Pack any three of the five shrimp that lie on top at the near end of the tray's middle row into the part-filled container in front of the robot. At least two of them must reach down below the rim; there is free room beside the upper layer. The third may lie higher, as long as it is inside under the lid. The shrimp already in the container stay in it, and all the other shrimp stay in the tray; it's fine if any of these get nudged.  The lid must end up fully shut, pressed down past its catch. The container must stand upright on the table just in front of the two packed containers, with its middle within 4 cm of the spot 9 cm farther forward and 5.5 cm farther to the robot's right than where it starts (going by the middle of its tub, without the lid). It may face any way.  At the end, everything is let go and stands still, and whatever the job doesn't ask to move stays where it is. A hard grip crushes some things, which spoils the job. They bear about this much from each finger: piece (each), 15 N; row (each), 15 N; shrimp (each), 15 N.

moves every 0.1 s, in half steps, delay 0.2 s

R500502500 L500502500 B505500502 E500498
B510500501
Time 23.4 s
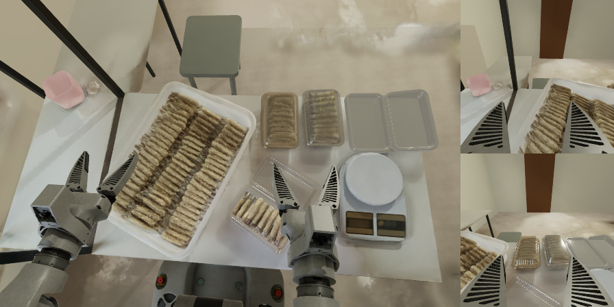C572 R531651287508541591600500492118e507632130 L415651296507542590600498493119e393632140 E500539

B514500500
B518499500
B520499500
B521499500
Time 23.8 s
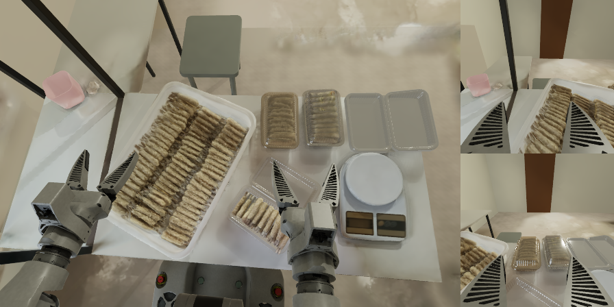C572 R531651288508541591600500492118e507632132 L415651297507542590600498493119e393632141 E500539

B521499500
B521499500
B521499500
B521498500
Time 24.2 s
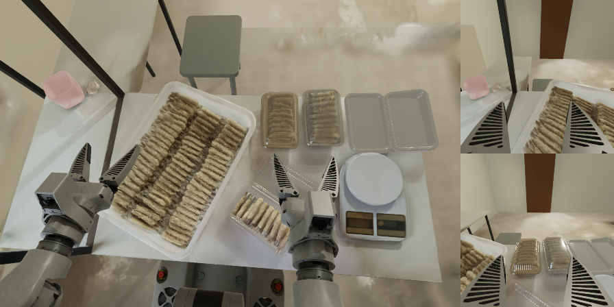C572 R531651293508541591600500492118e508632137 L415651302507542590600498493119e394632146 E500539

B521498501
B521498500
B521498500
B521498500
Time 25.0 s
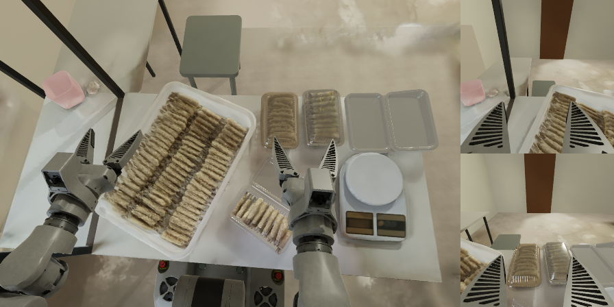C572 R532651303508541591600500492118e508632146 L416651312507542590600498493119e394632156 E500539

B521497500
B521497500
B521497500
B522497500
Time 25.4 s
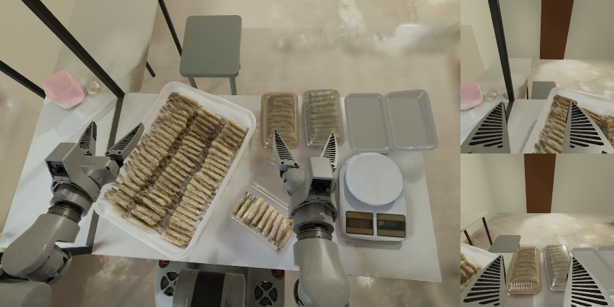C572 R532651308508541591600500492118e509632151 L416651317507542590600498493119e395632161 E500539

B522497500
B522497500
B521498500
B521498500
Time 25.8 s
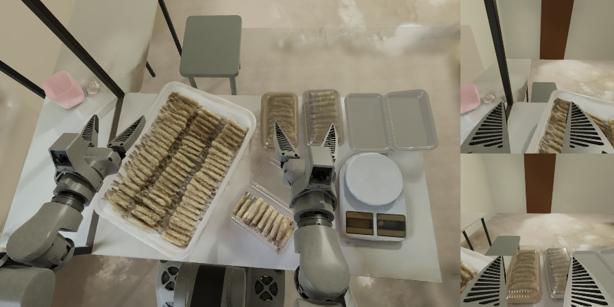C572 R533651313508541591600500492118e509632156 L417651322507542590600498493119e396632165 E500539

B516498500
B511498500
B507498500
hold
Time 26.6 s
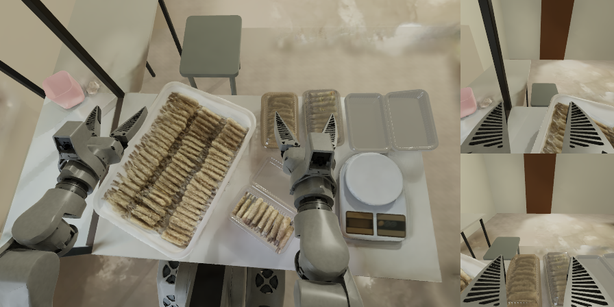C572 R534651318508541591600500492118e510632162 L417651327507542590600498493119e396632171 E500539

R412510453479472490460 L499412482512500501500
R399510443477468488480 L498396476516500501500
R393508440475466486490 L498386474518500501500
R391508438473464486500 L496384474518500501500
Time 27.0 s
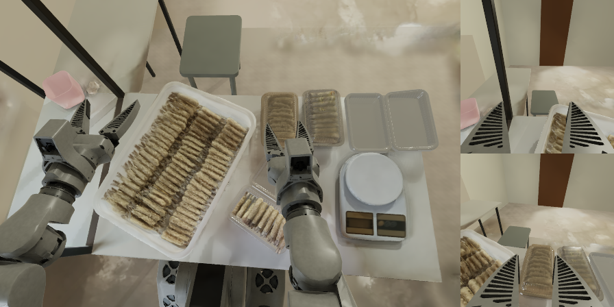C572 R518653311496551586600495508060e514632162 L417637325507535593600499493119e396633170 E500539

R399508438477462488500 L496382476516500501500
R447502466481482489500 L497432486508500499500
R438506453477478484500e632414580 L499428486510500499500
R406512431468466478500e618390599 L498402480514500501500
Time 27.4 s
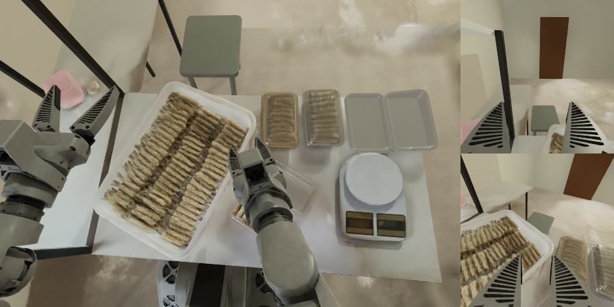C572 R496654300480562576595492532055e524629167 L417614320507524597600499493119e396633169 E500539

R387512416462458477500e593368613 L498382478518500501500
R383510411460456473500e562352624 L499406484514500501500
R387504414460454473500e526342624 L499430488510500499500
R394492428464456475500e487342617 L500464494
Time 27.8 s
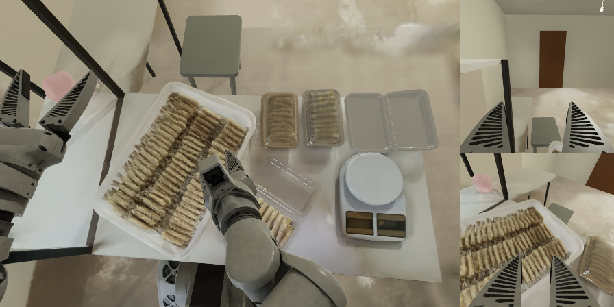C572 R476658290471574561586491551055e536617179 L417595316507514599600500493119e395632171 E500539

R405470461476464480500e449358596 L500488498
R394472472483468487500
R387490467481468489500
R412528481487478491500
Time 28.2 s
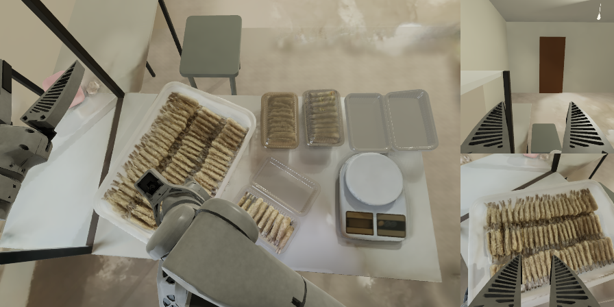C572 R453662273470590531565496576055e532593197 L417588315507510599600500493119e396631172 E500539

R430548503494486496500
R455560511498494498500e456488503
R469550518e468496500
R483520515
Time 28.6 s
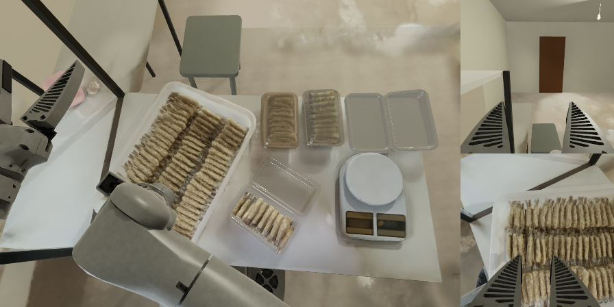C572 R438671268471594517554501584055e516584202 L417588315507511599600500493119e396631172 E500539

R494504506
R502500504
R502500504
R502500504
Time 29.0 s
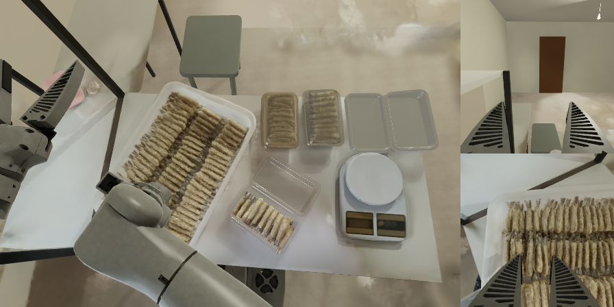C572 R434676270471594518554501584055e513584202 L417588315507511599600500493119e396631172 E500539

R502500504
R504500504
R502500504
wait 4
R500506502500498500466
R500512502500498500466
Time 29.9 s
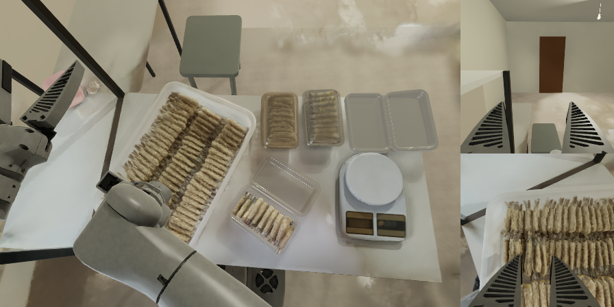C572 R435676270471594518554500584055e512584202 L417588315507511599600500493119e396631172 E500539

R498510504500498502485
R498512502
R500514502
R500514502500498500500e498490504
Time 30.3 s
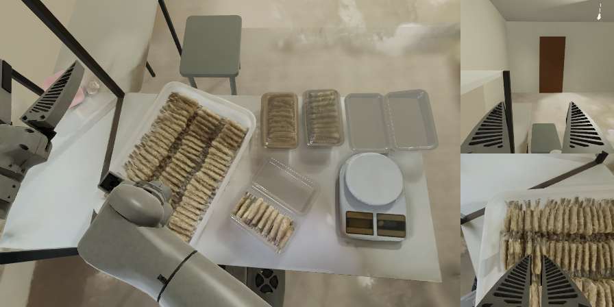C572 R434677271471594518552500585019e512584202 L417588315507511599600500493119e396631172 E500539

R498514500e498490504
R492502505
R494506500
R496510496
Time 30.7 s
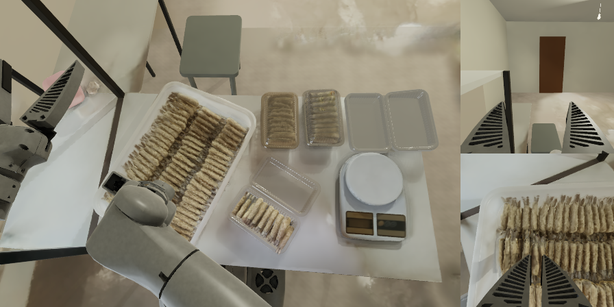C572 R435680272471594518551499586019e513584202 L417588315507511599600500493119e396631172 E500539

R498514496
R500514496
R500512498
R500512498
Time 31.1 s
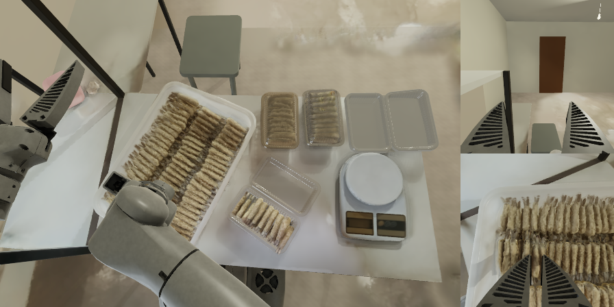C572 R434681272470594518551500586019e512584202 L417588315507511599600500493119e396631172 E500539

R500512498
R500512496
R500510496
R500500500
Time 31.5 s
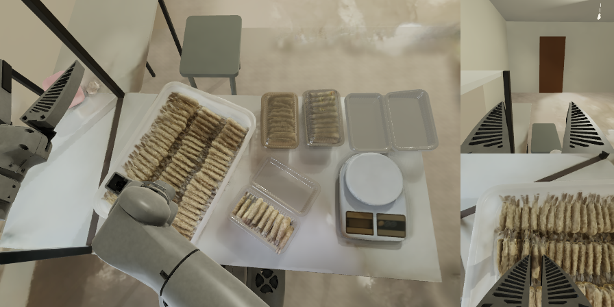C572 R434683272470594518551500586019e512585202 L417588315507511599600500493119e396631172 E500539

R500500500
hold
hold
hold
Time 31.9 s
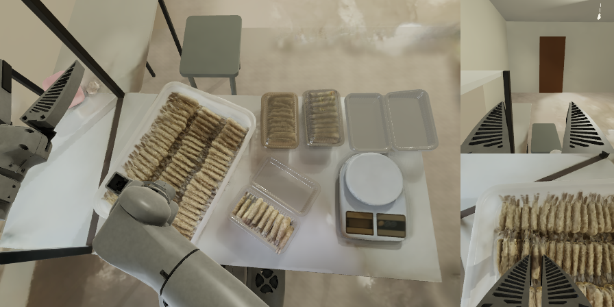C572 R434683272470594518551500586019e512585201 L417588315507511599600500493119e396631172 E500539

R500502498500500500489
R500500498500500500489
R500500498500500500494
hold
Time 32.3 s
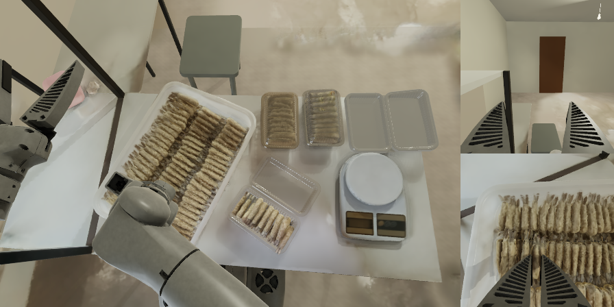C572 R434683272470594518551500586012e512585201 L417588315507511599600500493119e396631172 E500539

hold
hold
hold
hold
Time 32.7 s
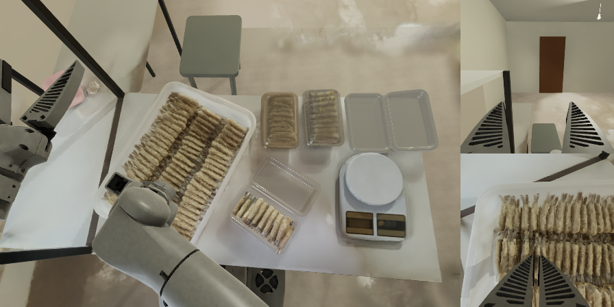C572 R434683272470594519551499586008e512585201 L417588315507511599600500493119e396631172 E500539

hold
R498476498
R500452500
R508412505500504500500
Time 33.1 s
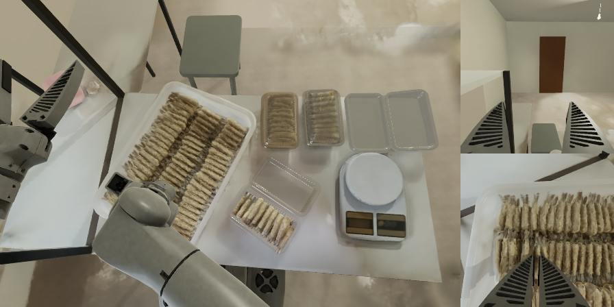C572 R434682272470594518551500586008e512584202 L417588315507511599600500493119e396631172 E500539

R516386505500510500500
R552416502502534504500
R586458495500554506500
R619496483496570506500e625550476
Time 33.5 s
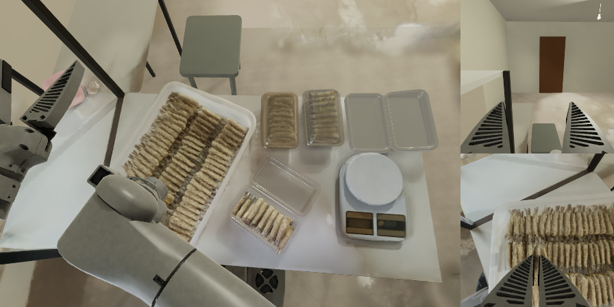C572 R435665271470593520557501582008e516579203 L417588315507511599600500493119e396631172 E500539

R637502480494580506500e648544467
R649498483495590508500e655536454
R661506478492594507500e661496452
R658514472490590507500e649448455
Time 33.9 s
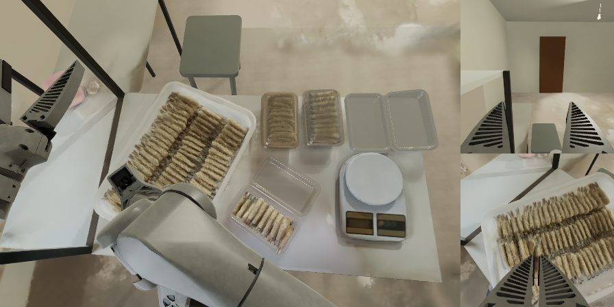C572 R447661270472591530580505559008e532583201 L417588315507511599600500493119e396631172 E500539

R639498487497584508500e620414463
R621480505503578508500e586406469
R607474510505572508500
R597474509505568508500
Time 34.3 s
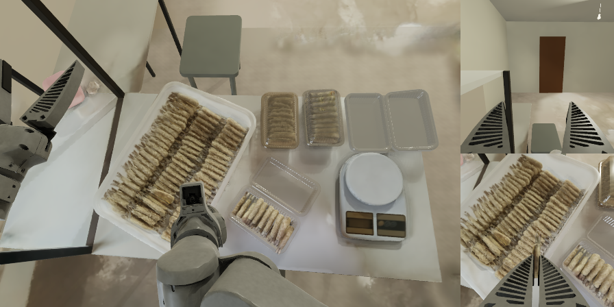C572 R473665263487593535599511506008e556576193 L417588315507511599600500493119e396631173 E500539

R596486499501566508500e531442480
R583506506502558506500
R567528513504552506500
R534558503500530504500
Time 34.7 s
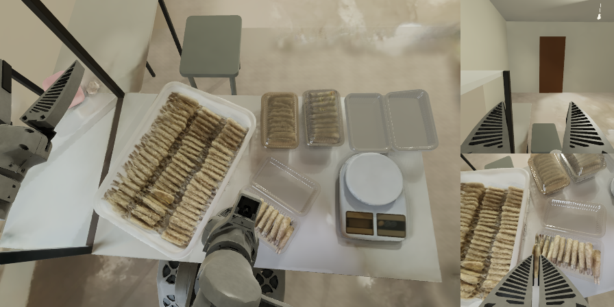C572 R493664262500593538590516460008e565566188 L417588315507511599600500493119e396631173 E500539

R506572502498510500500e481516515
R496544504e481502515
R496510506
R501498508
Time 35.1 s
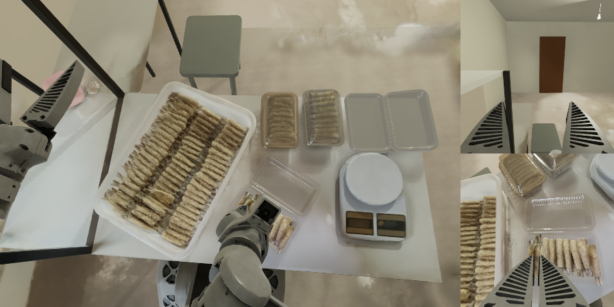C572 R498674263505593537581518444008e564568188 L417588315507511599600500493119e396631173 E500539

R502498506
R502498506
R502498506
hold
hold
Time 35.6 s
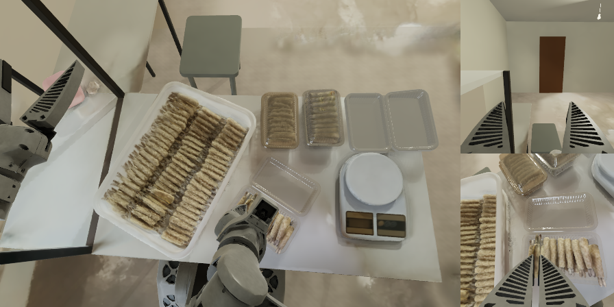C572 R498674263505592538581518445008e563568189 L417588315507511599600500493119e396631173 E500539

hold
hold
hold
hold
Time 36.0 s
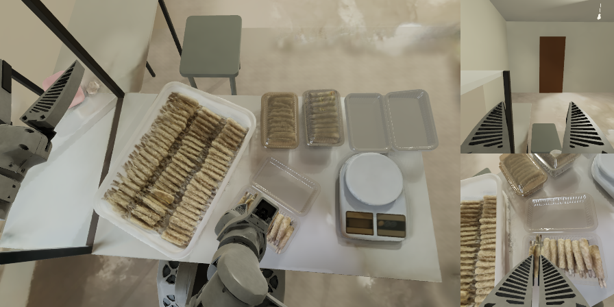C572 R498674264505592538581518444008e563568189 L417588315507511599600500493119e396631173 E500539

hold
hold
R504526502
R506552502
R502552500
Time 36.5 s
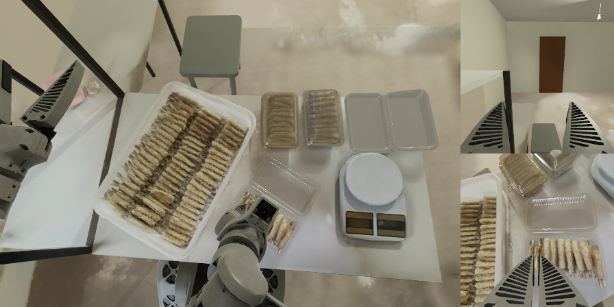C572 R498675264505592538581518444008e563569189 L417588315507511599600500493119e396631173 E500539

R498542500
R498524500
R500510498e494492506
R498504498498498500511e496486506
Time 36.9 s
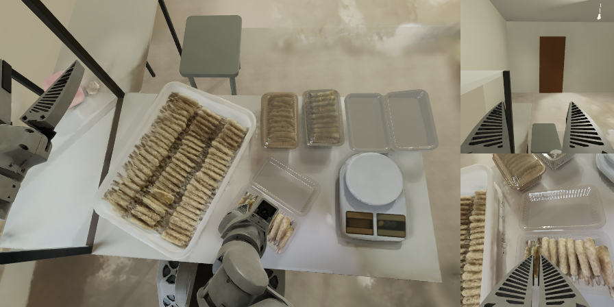C572 R499683265505592538581518444008e562572190 L417588315507511599600500493119e396631173 E500539

R494498500498498500511
R496500498500498500507
hold
hold
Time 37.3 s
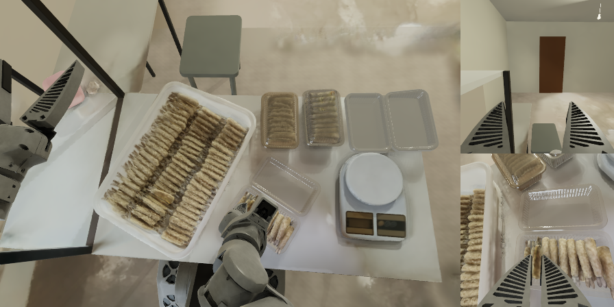C572 R499684265505592538581518444017e561571191 L417588315507511599600500493119e396631173 E500539

hold
hold
R506468498
R510434495
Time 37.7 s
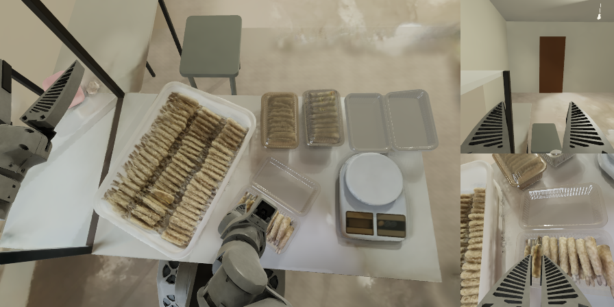C572 R498684264505592538581518445017e562570190 L417588315507511599600500493119e396631173 E500539

R498402498500490500500
R482384501502478498500
R453420510502458496518
R427466514502442494518
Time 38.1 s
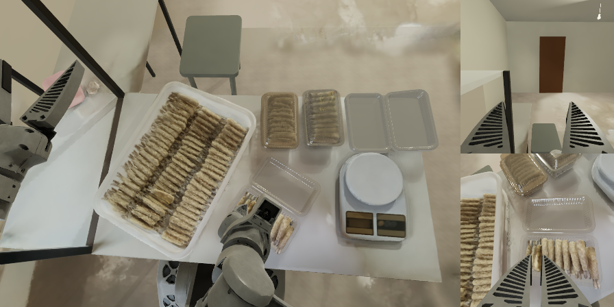C572 R499671263504593538584517449017e564564189 L417588315507511599600500493119e396631173 E500539

R417488518504436494510
R417494514504434494500
R421498512501434492500
R421500510501436490500e446478534
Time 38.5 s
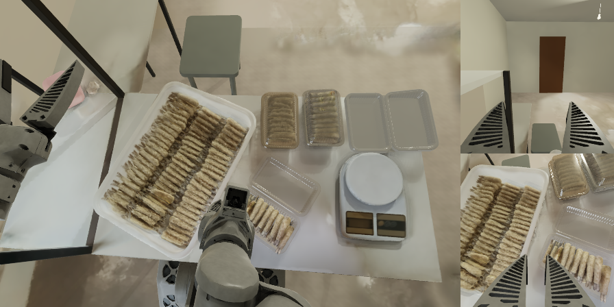C572 R485664265492592539598514486034e561557191 L417588315507511599600500493119e396631173 E500539

R421498512501436490500
R421498510501434492500
R419498510501436492500
R417498510501436492500
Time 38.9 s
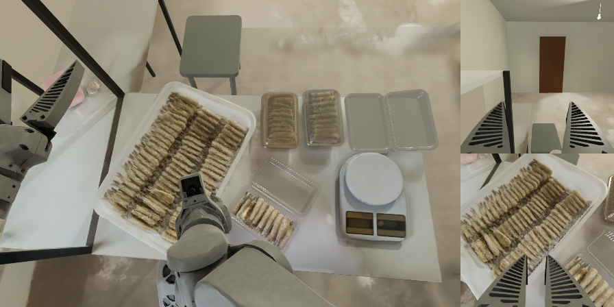C572 R469664268480592533594508533034e551554197 L417588315507511599600500493119e396631173 E500539

R414502509501436492500
R414504507501436492500e408522525
R416528506501444492500e403540519
R422556504500452494500
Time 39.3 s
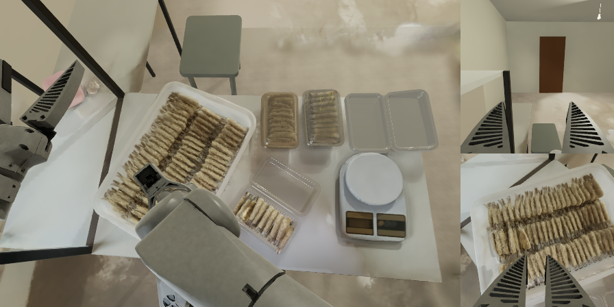C572 R453663271472593524569502572034e535555203 L417588315507511599600500493119e396631173 E500539

R440566501498472496500
R458566503498490500500
R480542500
R490516497
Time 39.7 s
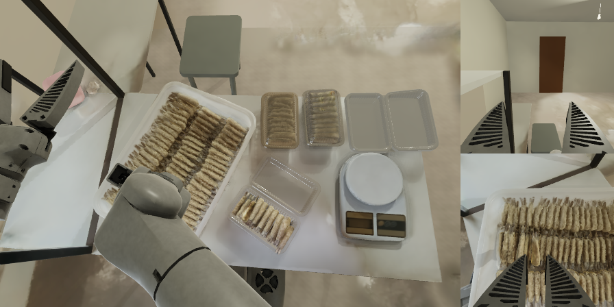C572 R441673273470594517547500588034e519563205 L417588315507511599600500493119e396631173 E500539

R496502498
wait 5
R492510507500496500500
R487522511500492500500
R484528505
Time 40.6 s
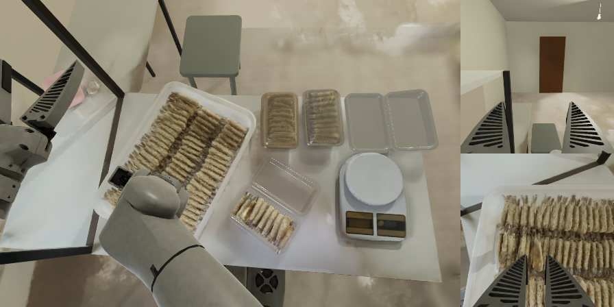C572 R439677273469594516546500589034e516567205 L417588315507511599600500493119e396631173 E500539

R488528501
R496528498
R498528498
R498528498
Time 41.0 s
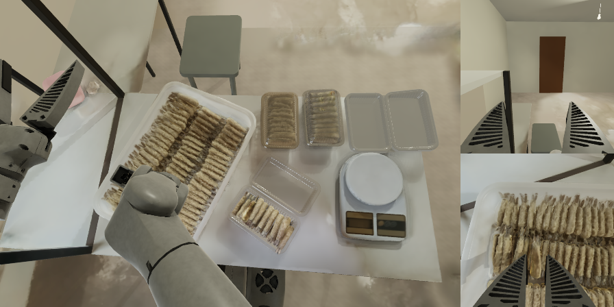C572 R437682275469594515543500590034e512572204 L417588315507511599600500493119e396631173 E500539

R498526498
R498516498
R498506498
R498502498500498500479
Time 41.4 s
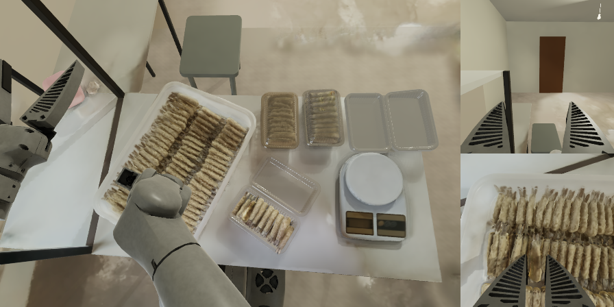C572 R437687275469594515543500590034e511575204 L417588315507511599600500493119e396631173 E500539

R500500498500498500479
R500500498500500500491
hold
hold
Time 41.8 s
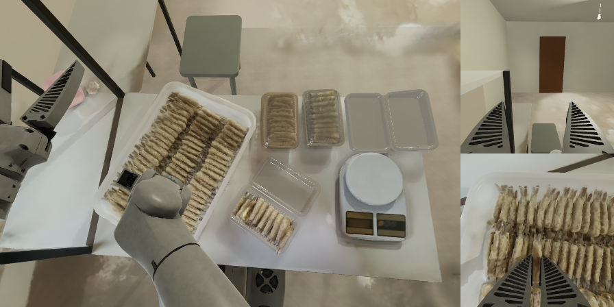C572 R437687275469594515543500590014e511575204 L417588315507511599600500493119e396631173 E500539

hold
R500476500
R500452500
R498414502
R500388504
